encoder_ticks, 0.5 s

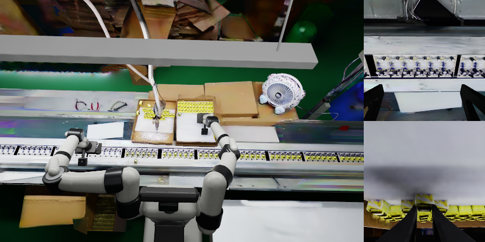R joints -44 21 -50 -52 -109 -27 -17, 622 -186 24, 60 2 -80, -2 100 0, 17. L joints -43 84 -54 -92 -103 -61 8, 308 479 119, 0 1 -100, -1 100 1, 89. Camera -111 -29 1288, 48 -1 -88, 2 -100 2
1543,2286,1474,1457,806,1737,1853,17,1557,3005,1433,1005,880,1351,2136,89

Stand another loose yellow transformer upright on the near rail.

1526,2410,1403,1269,927,1747,1767,9,1557,3005,1433,1005,880,1351,2136,89
